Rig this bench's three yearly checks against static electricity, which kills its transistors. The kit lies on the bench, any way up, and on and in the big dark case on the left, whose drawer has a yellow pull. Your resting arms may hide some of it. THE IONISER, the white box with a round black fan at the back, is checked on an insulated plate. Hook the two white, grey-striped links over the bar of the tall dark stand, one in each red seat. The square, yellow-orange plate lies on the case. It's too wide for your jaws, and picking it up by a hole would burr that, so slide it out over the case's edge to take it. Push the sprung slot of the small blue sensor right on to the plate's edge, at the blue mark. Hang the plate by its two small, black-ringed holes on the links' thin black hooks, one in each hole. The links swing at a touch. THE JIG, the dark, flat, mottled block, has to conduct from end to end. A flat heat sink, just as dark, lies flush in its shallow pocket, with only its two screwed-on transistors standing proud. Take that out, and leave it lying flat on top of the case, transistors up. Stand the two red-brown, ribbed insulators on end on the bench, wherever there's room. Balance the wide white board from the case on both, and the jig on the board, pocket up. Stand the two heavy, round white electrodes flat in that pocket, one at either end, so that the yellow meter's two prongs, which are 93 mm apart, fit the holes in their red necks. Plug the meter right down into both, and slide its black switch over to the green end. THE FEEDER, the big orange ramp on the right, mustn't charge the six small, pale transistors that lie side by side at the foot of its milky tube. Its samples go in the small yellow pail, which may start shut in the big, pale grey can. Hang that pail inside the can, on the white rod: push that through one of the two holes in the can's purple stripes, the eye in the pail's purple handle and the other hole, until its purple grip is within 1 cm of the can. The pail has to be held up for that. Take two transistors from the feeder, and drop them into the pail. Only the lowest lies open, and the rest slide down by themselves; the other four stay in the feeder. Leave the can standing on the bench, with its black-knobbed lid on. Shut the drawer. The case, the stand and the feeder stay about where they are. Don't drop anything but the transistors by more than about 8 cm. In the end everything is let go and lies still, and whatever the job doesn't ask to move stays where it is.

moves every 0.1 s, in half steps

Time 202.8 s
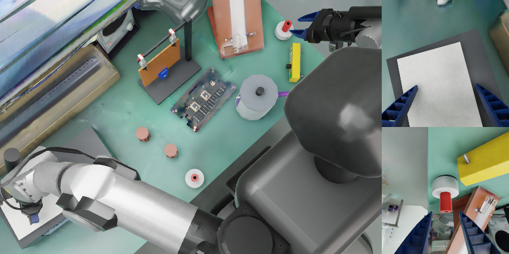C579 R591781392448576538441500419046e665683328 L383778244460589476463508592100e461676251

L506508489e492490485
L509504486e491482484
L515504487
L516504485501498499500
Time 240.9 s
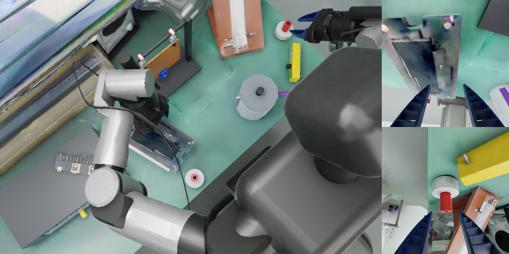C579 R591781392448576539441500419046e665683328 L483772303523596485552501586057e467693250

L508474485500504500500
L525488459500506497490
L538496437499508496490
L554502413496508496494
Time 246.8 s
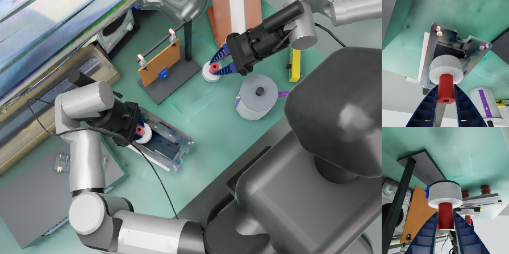C579 R518759341433572482536510407026e631687358 L470766297535593494516501599025e461688240

R422478430501474499490 L500524506
R443500438499474496490 L501512504
R454516439495472494490
R473536449494476490490 L501496504
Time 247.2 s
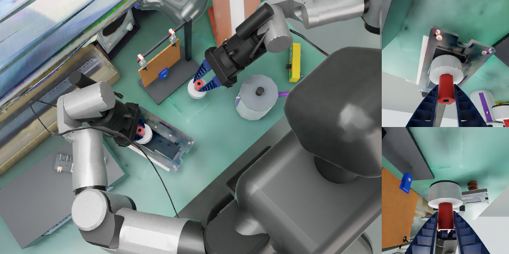C579 R508761328441575468553506416026e616692360 L470769297535593494516501599025e462690241

R480542453494476490490 L501496504
R488536465495482491490 L501496504
R489524475496488496490e468524488 L500496503
R492510488499494499490e486516491 L500496503
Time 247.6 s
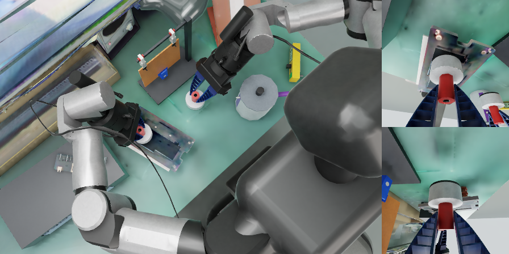C579 R507768322450577460564501423026e608696359 L470769297535593494516501599025e462690241

R493500493 L500496503
hold
R500500494
R500498494
R500498494
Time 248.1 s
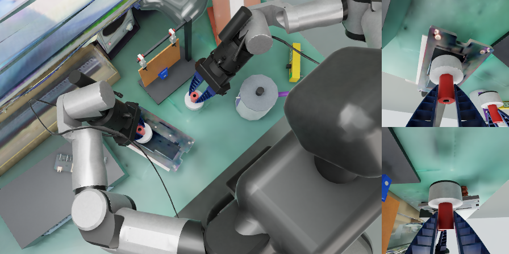C579 R506768322450577460563501423026e607697359 L470769297535593494516500599025e462689241

hold
hold
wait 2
L500502497506500495490
L499504496512500492490
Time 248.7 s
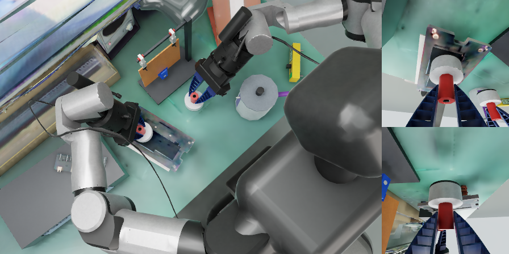C579 R506767322450576459563501423026e607697359 L470768298537593497516497599025e462690240

L495510491512498492490
L496510490512498492490
L498508491509498495490
L498504491
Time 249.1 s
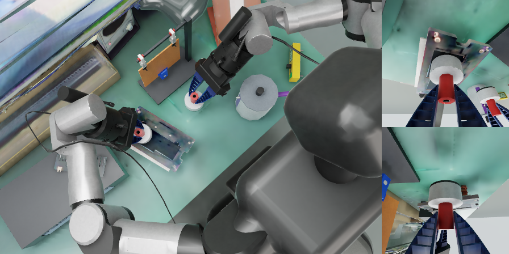C579 R506767322450576459563501423026e607697359 L469770296541591504516489598025e461691235

L498504494
L496502496
L499504499494500502490
L501506501490500506490
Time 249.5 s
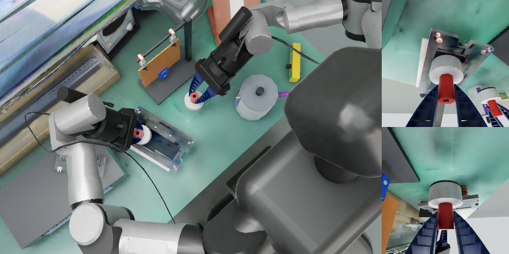C579 R506767322450576459563501423026e607697359 L468770296540592502516491598025e461691236

L505506506487500509490
L504506504487500509490
L504506504491500505490
L503508503
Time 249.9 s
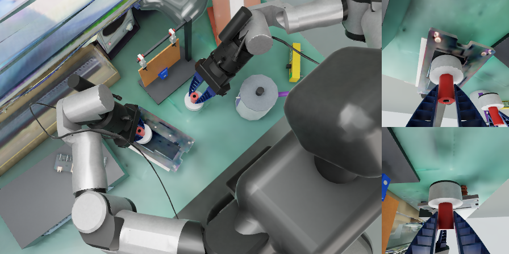C579 R506767322450576459563501423026e607697359 L469770297536593496516499599025e462690240

L500508500
L499504499
L499502499
hold
L500504497
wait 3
R491492490 L500502500500500500520
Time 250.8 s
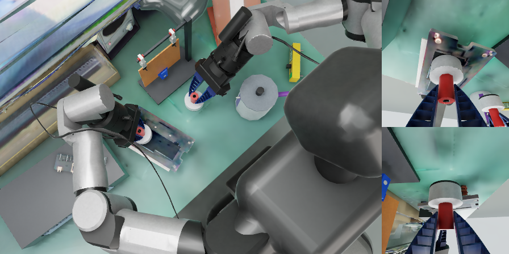C579 R506767322450576460563500422026e606697359 L469771297535593495516499599026e462690241

R479484479 L500502500500500500520
R460466458500496500490 L497482500500500500516
R448454447 L493462501
R446464439500496500490 L486446502
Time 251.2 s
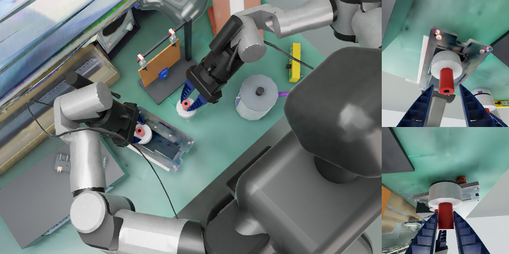C579 R499762313451577459563498422026e599698358 L469766297536593495516500599044e461688240

R451480439 L484442503
R463488434 L484452490
R472486429e458520476 L484464476
R479486422e462526472 L482466455
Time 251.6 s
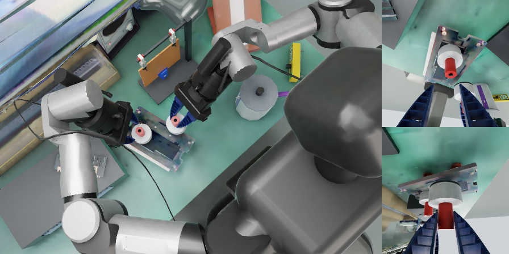C579 R492760299452577459563499423026e589701354 L465756294535593495516499599044e459683237

R479486422 L479466443
R476506433500500503490 L480474453e488466460
R471522440 L486484467e490470474
R477534459 L493494483
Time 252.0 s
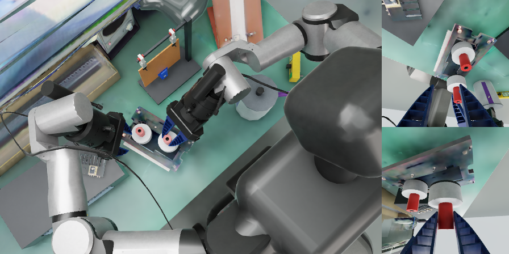C579 R487761287450577459563500423026e583705348 L462751286536593495515499599044e457678229

R485540474501500501490 L496500493
R494540490 L500502497
R500534494
R500520500
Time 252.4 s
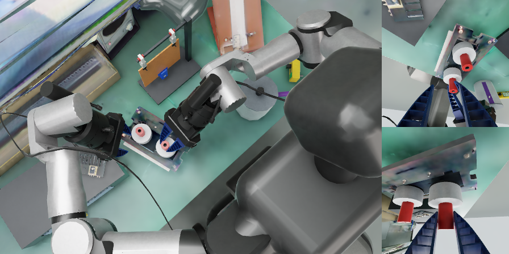C579 R485768285450577460563500423026e581708344 L462751286535593495516499599044e457677229

R500508500 Le498490504
Le498490504
hold
hold
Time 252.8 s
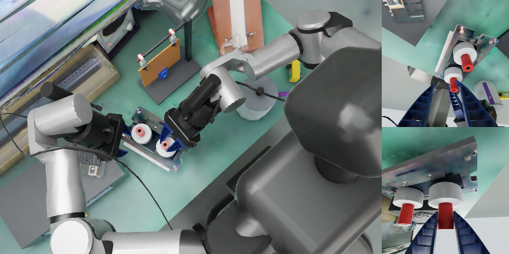C579 R485768285450577460563501422026e581708344 L462751285535593495516499599044e457677229

hold
hold
hold
hold
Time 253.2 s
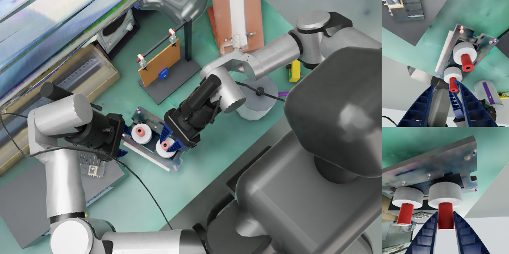C579 R485768284450577460563501423026e581708344 L462751285535593495516499599044e457676229

hold
R500504497504500496490
R499508496510500494490
R498506494515498492490
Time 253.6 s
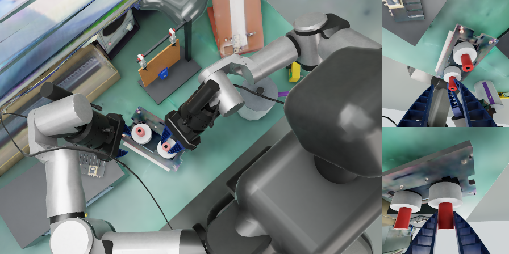C579 R486770284453580463563501422026e579709343 L462751285535593495516499599044e457676229

R493500495515498492490
R493498495510498496490
R493498495
R495500497
